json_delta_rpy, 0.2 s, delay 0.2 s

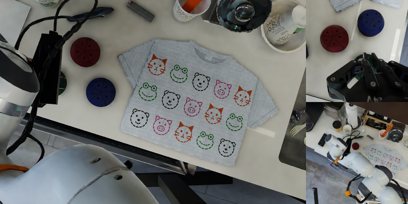R 493 416 223, -6 -42 -91, -100 9 2, 17. Camera 439 300 1010, 1 -15 -99, 1 -99 15

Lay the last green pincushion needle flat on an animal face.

{"arm": {"position": {"x": 0.0, "y": -0.1, "z": -0.3}}}
